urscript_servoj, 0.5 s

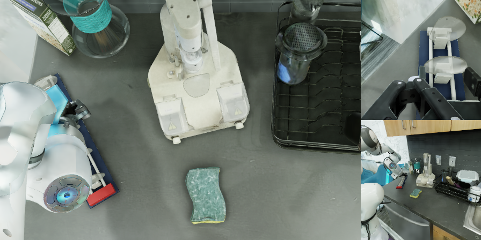R joints 52 35 -19 -104 146 173 43, 620 363 43, 63 40 -66, 54 -84 1, 57. Camera 323 -10 888, 31 11 -95, 3 -99 -10
servoj([0.9146, 0.6108, -0.3374, -1.8200, 2.5479, 3.0208, 0.7559])
rq_move(92)

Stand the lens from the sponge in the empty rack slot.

servoj([0.9316, 0.6254, -0.3518, -1.8119, 2.5540, 3.0299, 0.7768])
rq_move(207)
